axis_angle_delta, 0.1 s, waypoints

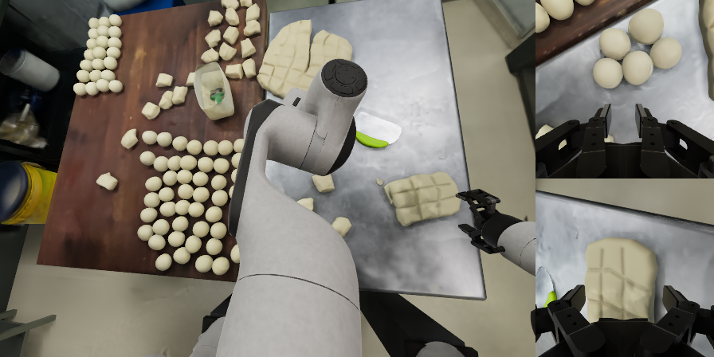R 424 -356 99, 45 6 -89, -87 -22 -45, 85. L 617 59 152, 10 18 -98, 87 -49 0, 28. Camera 368 54 763, 21 18 -96, 4 -98 -17

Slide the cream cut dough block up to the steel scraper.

right position: -0.4 3.1 -2.3; rotation: 0.73 -0.34 0.60 4.1
left position: 0.0 0.0 0.0; rotation: -0.81 0.15 -0.57 0.6
